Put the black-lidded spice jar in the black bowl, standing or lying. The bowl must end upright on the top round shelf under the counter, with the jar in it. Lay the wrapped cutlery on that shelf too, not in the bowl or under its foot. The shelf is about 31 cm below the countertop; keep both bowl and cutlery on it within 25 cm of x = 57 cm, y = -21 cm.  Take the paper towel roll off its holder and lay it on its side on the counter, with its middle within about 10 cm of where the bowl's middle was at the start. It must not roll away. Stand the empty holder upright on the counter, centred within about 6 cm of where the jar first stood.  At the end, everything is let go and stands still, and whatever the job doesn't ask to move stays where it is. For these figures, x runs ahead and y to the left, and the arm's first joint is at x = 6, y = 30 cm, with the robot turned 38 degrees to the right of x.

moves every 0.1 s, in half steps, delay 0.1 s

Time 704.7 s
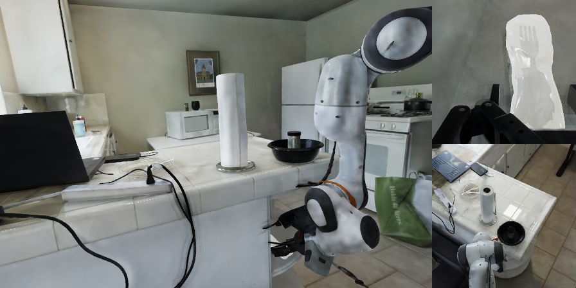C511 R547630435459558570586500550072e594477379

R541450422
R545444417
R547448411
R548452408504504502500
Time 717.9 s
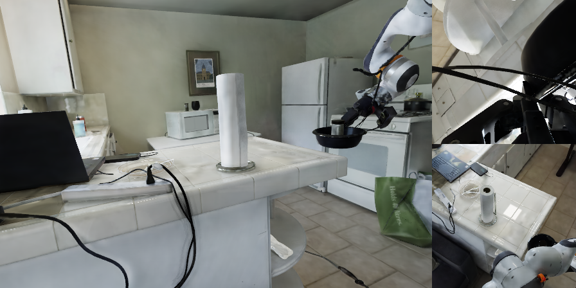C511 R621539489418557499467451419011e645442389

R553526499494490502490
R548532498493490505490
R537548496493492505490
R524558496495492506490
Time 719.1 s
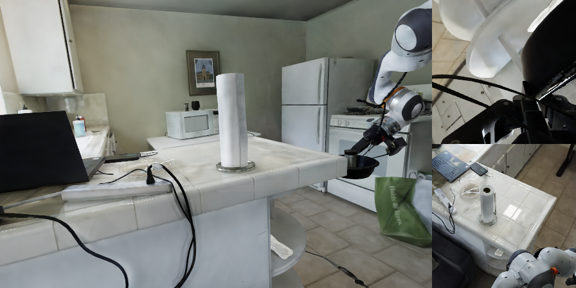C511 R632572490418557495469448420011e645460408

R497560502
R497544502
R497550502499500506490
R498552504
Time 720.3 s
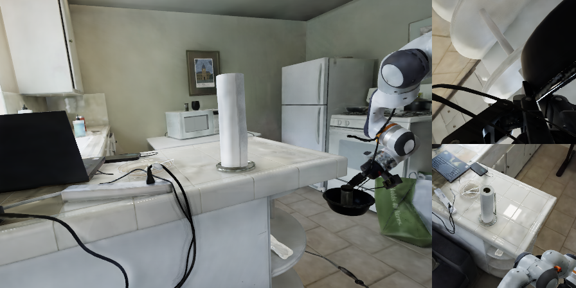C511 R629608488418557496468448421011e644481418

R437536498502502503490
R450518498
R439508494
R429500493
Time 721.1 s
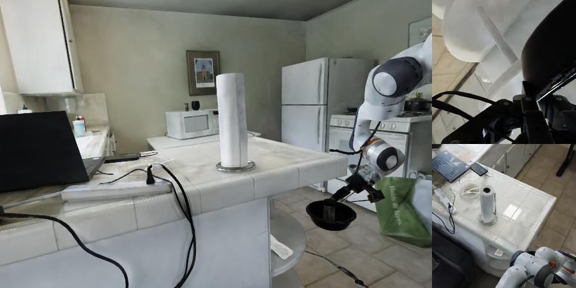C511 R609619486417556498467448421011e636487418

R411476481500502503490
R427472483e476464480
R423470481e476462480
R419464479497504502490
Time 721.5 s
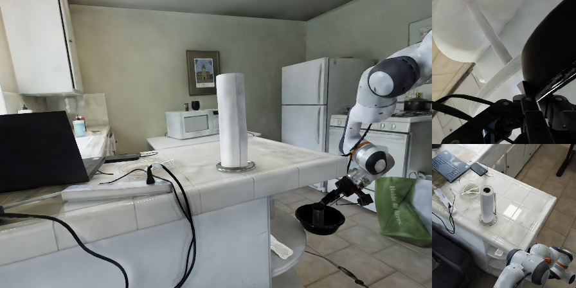C511 R598622484418556498467449421011e632487417

R410458480498506504490
R426456481
R422458479
R422458479
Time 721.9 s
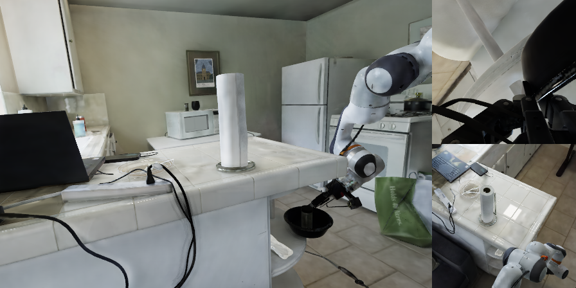C511 R586622483417556499466449421011e628487415

R422458479
R427462480
R437466483
R450466488498504501490
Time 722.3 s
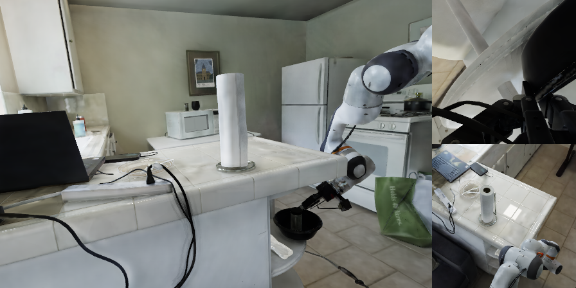C511 R575622480417556500466449421011e624486413

R467474494
R478480496
R486486498
R492486499
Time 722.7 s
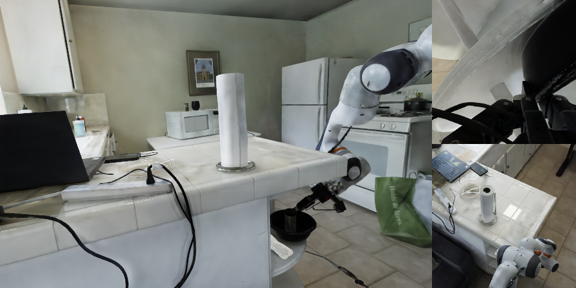C511 R571622479417556501465448422011e622486412

R492492499
R494498499
R494504499
R494508499
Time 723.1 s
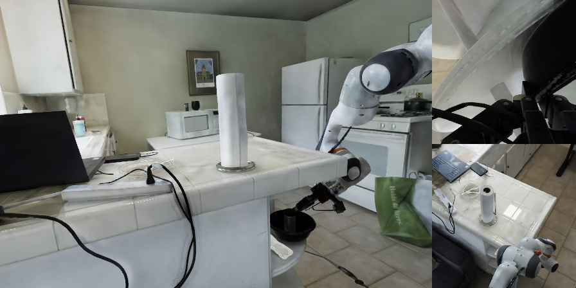C511 R571623479417555501464448422011e622487412

R494506499
R493506497
R493504497
R493504497
R493504497
R493504497
R493504497
R493504497
R493504497500498500531
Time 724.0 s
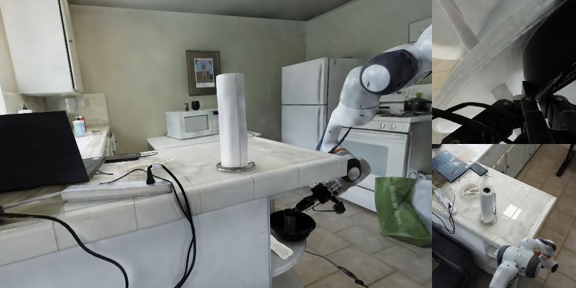C511 R571623479417555502464448423011e622487412

R493504497500498500531
R493504497500498500530
R493498500500498500521
R493490505500498500513
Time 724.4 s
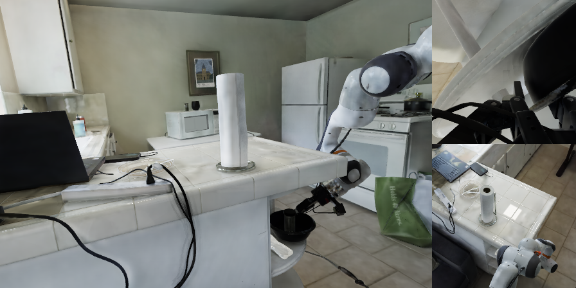C511 R571625478417556501464447423038e622488412

R496486505
R497488502
R500490497
R502492496
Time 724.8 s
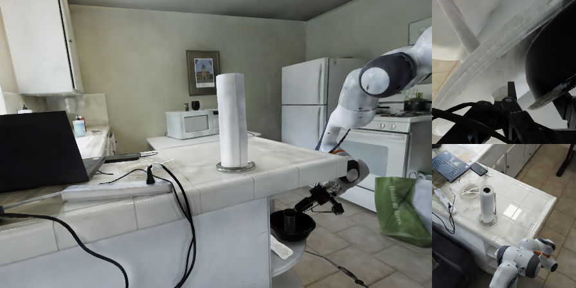C511 R569624480417555501465448422042e622489412

R504494495
R504494495
R504494495
R504494495
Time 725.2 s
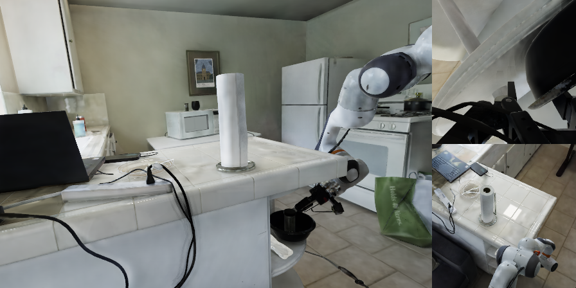C511 R570624480417556501464448422042e621488412

R523480494
R541466493
R565456499
R579448505
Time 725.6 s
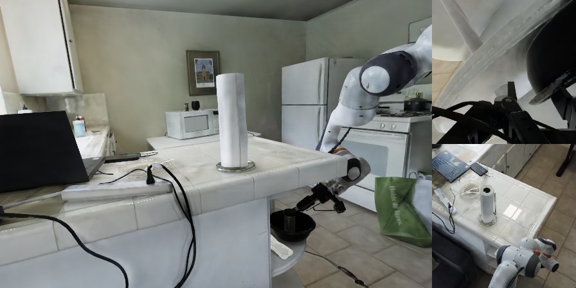C511 R574622480418557501463449423042e623486412

R572452506
R571458518
R570466527
R571470536
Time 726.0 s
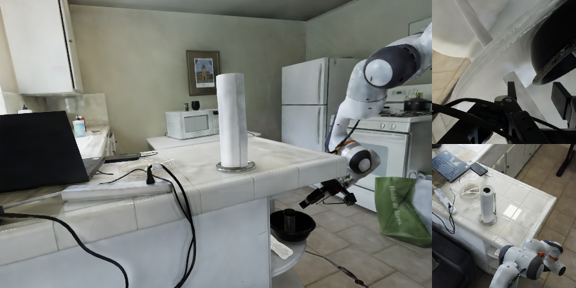C511 R586616484418557502463449423042e627482413

R551480528
R549466529502494506500
R549450532503492505500
R540416523505488507507
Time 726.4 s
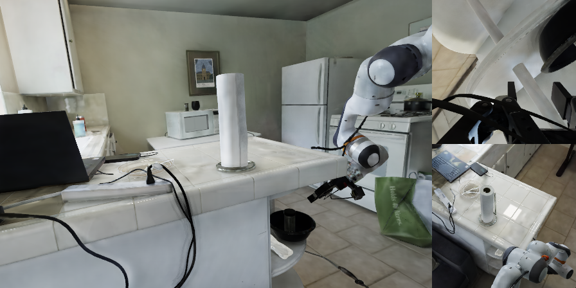C511 R595612488417556501464449422042e631480414

R533386516507486507507
R519358499510484510511
R509344484511484509505
R504336471512482511511
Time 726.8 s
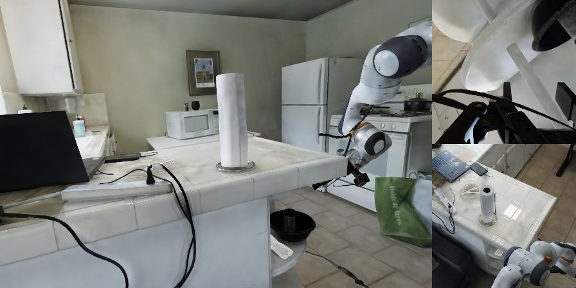C511 R599595491416554498471451418055e635471411

R501334463511482509506e539388441
R501334460513482508511e542392434
R501334460514482510506
R504334461514482510512
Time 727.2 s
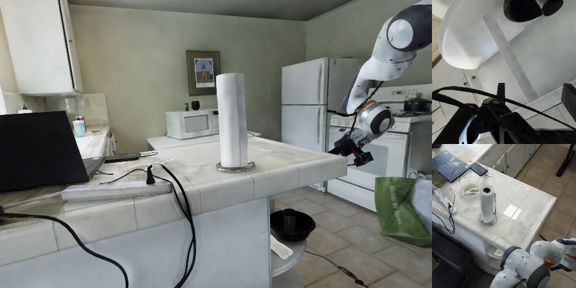C511 R599570488414551494480456413067e639457403

R505336462514482510507
R499338460513482508512
R487342458513480508506
R472346453513480508512
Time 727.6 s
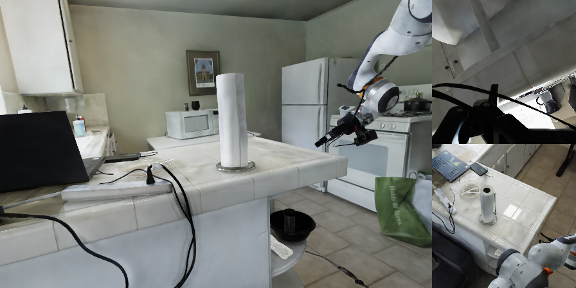C511 R599546484412547490489461408080e645445393

R460350450516480509507
R445360446516480509506
R434366441516480509500
R419378437515478507500
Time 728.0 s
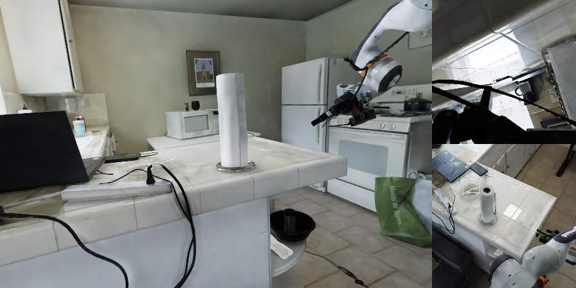C511 R591524478411544485500468405087e648437383

R408388435516478506500
R397400433516480506500
R391410435516482506500
R389420439517484503500
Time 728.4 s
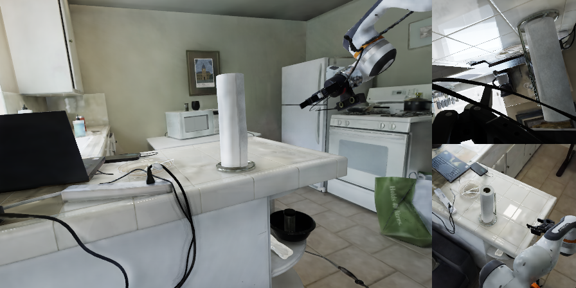C511 R576507468411540478512474404087e650432373

R387424443517486503500
R386426445518486505500
R384424447518486505500
R382422451518488505500
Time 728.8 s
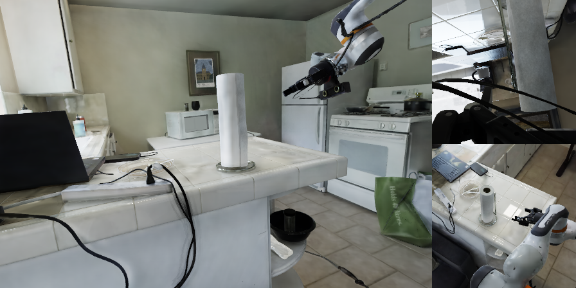C511 R558496457413539471523481404087e650430367

R379418456519488506500
R387428467516490506500
R398440476515492507500
R412454486512496506500
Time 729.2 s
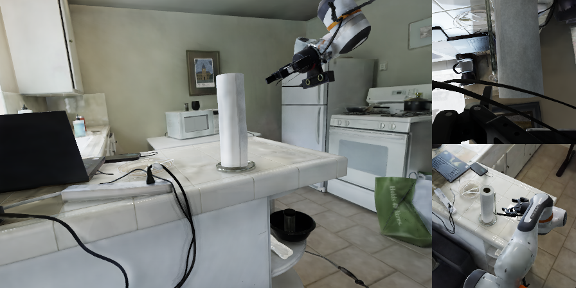C511 R542485447414539467531488406087e649429364

R434468500509500506500
R442484504508502504500
R445494509505502504500
R445500509505502504500
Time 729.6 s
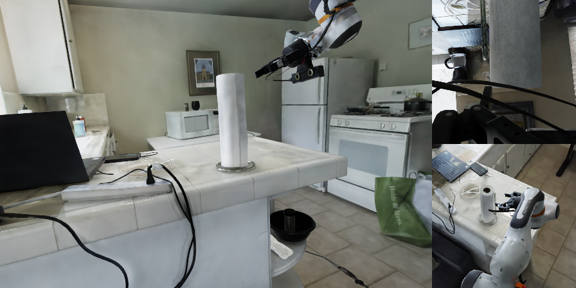C511 R534482443415539466533491406087e648429363

R446502511
R450504516
R454502518504504502500
R458502520504504502500
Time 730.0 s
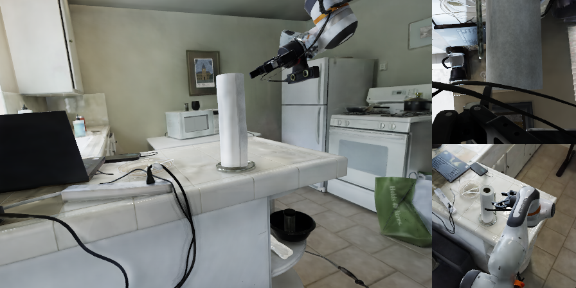C511 R530483441415539466534491406087e647429363

R458500520504504502500
R458500520502504503500
R459500519502504503500
R464500522
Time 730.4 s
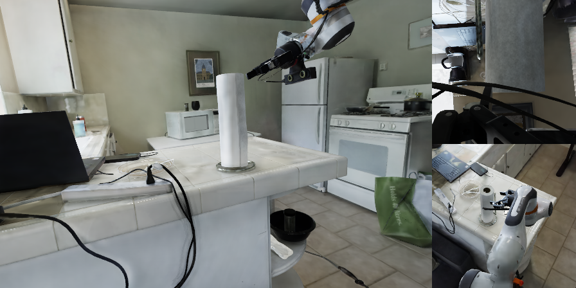C511 R527483440415539466534491406087e646429363

R470500523504504502500
R474498526504504502500
R476496524505504504500
R476496524504504502500
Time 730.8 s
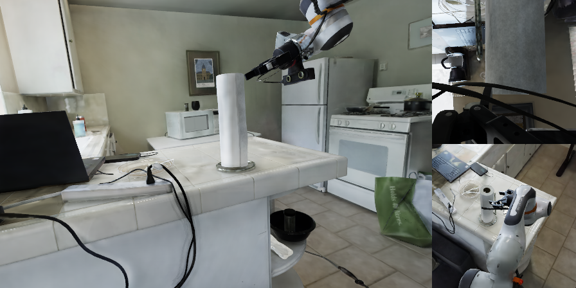C511 R527484440415539466534491406087e645430363

R476496524
R478498520
R486500515
R492502510
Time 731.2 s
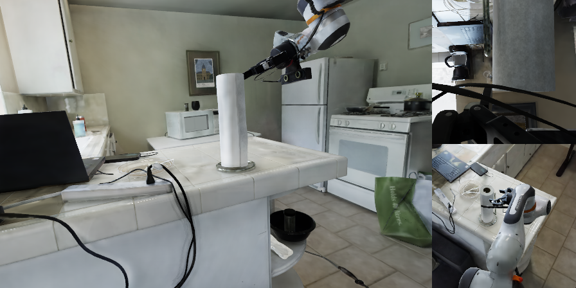C511 R524483442414539468532493406087e644430364

R499502506
R504498502
R504498499
R505498497
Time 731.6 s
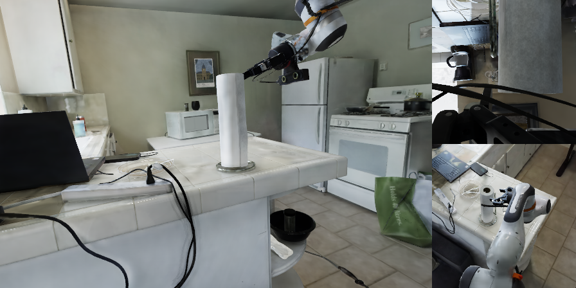C511 R523484443414539468532493405087e643431365

R504498495
R504498495
R504498495
R504498495
R504498495
R504498495
R504498495
R504498495
R504500495
R504500495
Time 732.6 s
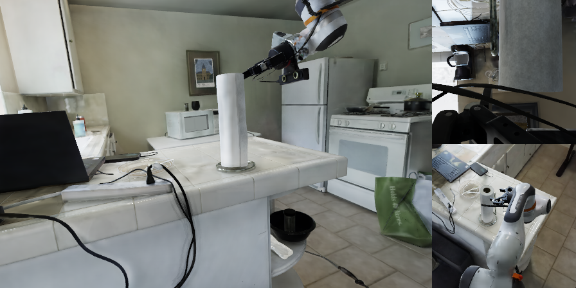C511 R523483443414539468532493405087e643430365

R504502495
R503502498
R503502498
hold
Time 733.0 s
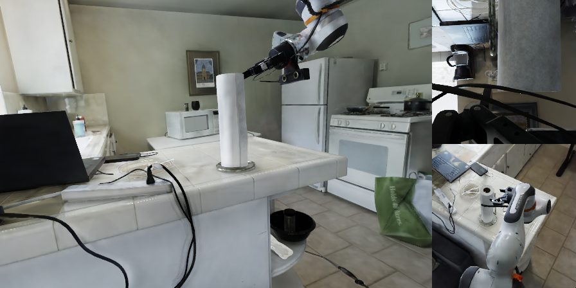C511 R524483443414539468532493405087e643430365

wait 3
R485506493
R471514486
R459518483
R450522484
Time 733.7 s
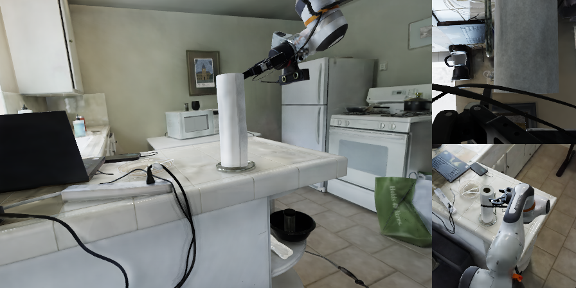C511 R522484440414539466533493406087e643430365

R445526492
R443528496
R447528501
R452526504
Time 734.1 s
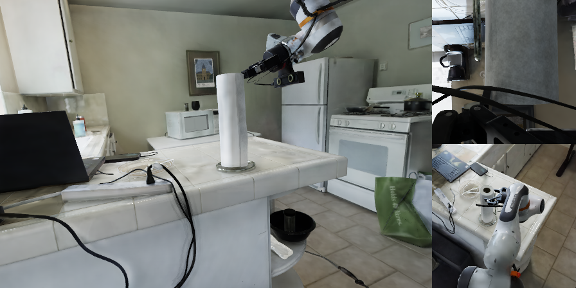C511 R516486437414538466534492406087e641431365

R457522508
R465514512
R466512514
R466510514
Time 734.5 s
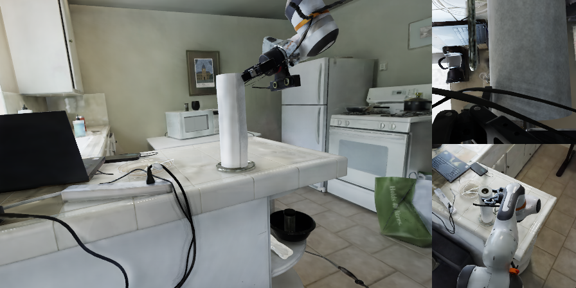C511 R514488435414539466534492406087e640431365

R462512512
R459514511
R460514513
R465510517
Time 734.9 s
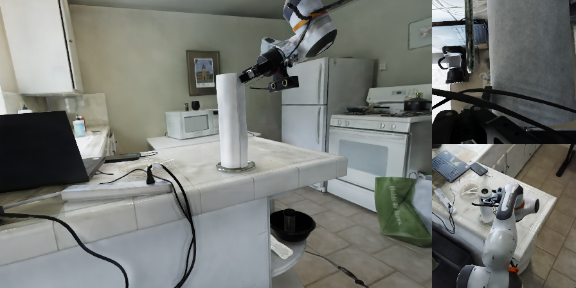C511 R512489434414538466534492406087e639431365

R471508518
R475506520
R477506519
R477506519
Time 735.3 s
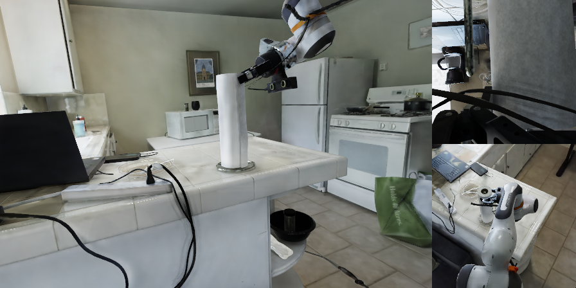C511 R511490435414539466533492406087e638432365

R479506515
R484506511
R492502506
R498500504
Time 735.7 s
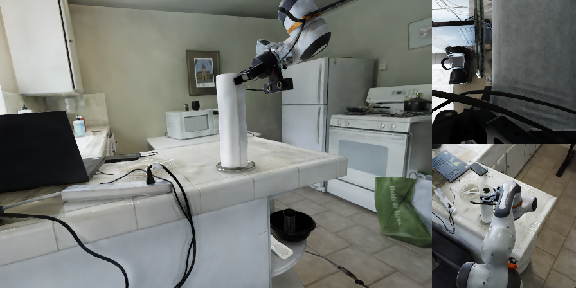C511 R508491436414539468532493406087e636433366

R504498502
R506496501
R504498499
R503498498
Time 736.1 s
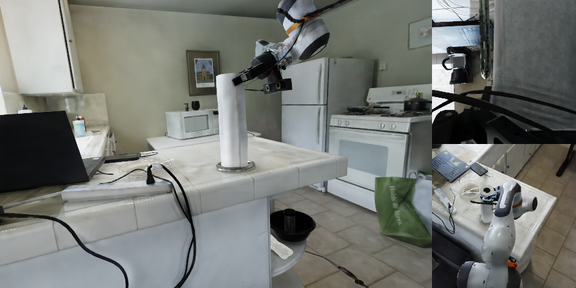C511 R508491437414539468532494406087e636433367

R504498495
R504498495
R504498495
R504498495
R504498495
R504498495
R504498495
R504498495
R504498495
R503500498
R503500498
R503500498
R503500498498500501460
R502500499498500501460
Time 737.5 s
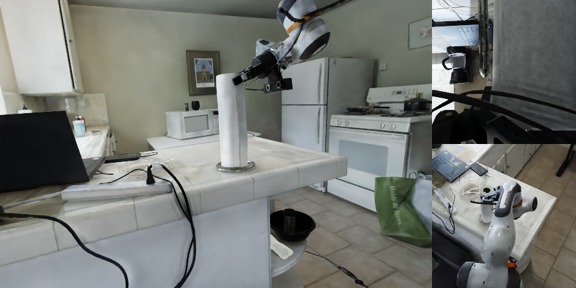C511 R508490437414539468532493405085e636433366

R502502499500498500460
R500504500500498500460
R499502498500498500460
R499502498500498500460
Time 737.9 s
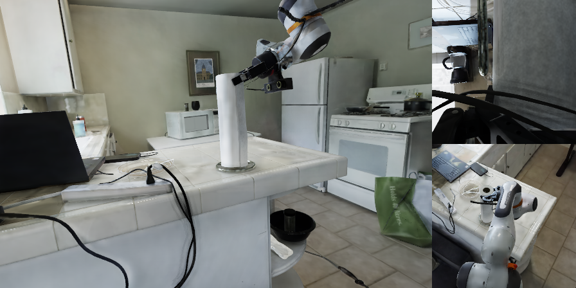C511 R508490437413539468532493405080e636433366

hold
hold
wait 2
R500480500
R501458502
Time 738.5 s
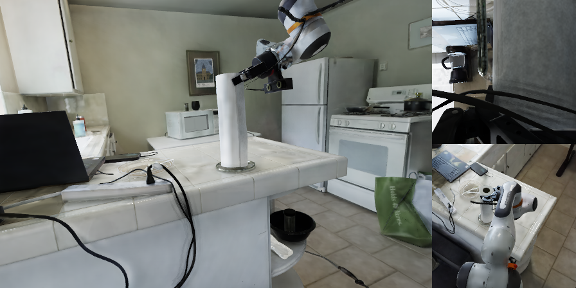C511 R508490436414538467533493406080e637433366

R501412504
R500370507
R502340506
R503326505
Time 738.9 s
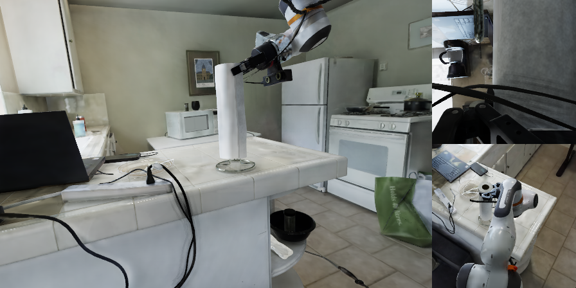C511 R508477436413537467533493406080e638432365

R503326505
R503332508
R500338510
R496340512
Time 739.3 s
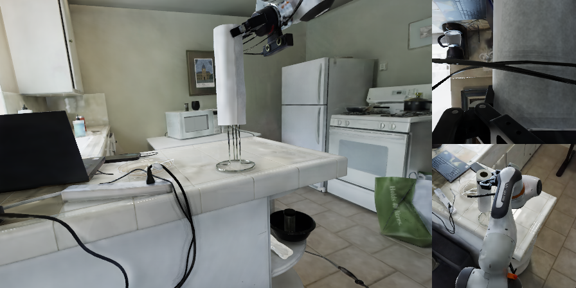C511 R508451435413537466534493406080e641430363

R495342513
R494342516
R492354520502502496490
R487370524504502495490
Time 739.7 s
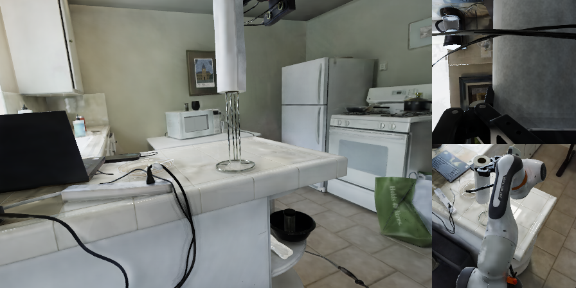C511 R510427433413536466534493406080e640431365

R492400523507500493490
R494424523509498491490
R514456520519492489490
R529480517526486489490
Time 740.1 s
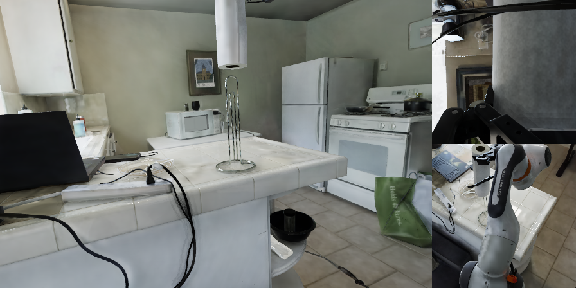C511 R511413433415538464537495407080e637433369

R548498513534480486490
R560506509541474486490
R567512509547472487490
R569516508550470487490
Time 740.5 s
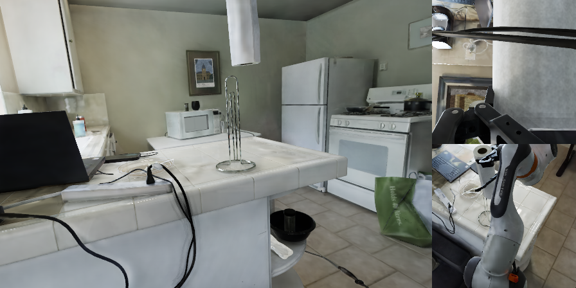C511 R521414432423550460549506413080e636435372

R563524507550470487490
R561532506550470487490
R555546508548468488490
R552556508548468488490
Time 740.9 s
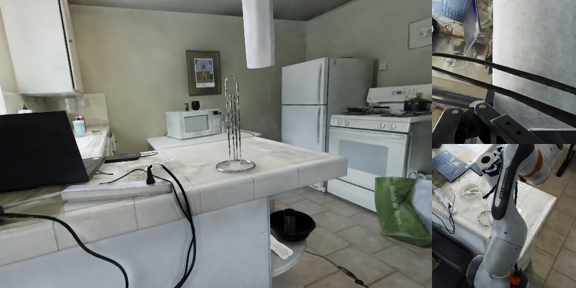C511 R532418430434563460564520426080e637435374

R549568507547468487490
R548574503547468487490
R533552499534478493490
R530556494531478495490
